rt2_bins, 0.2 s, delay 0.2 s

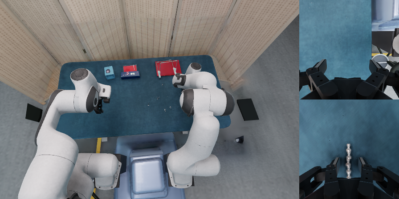R 585 -346 20, 0 0 -100, -64 -77 0, 38. L 334 242 312, -1 -1 -100, -100 3 1, 85. Camera 5 -21 1149, 39 -2 -92, -2 -100 2

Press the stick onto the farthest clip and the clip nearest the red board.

0 128 128 128 128 128 128 255 128 128 128 128 128 128 0
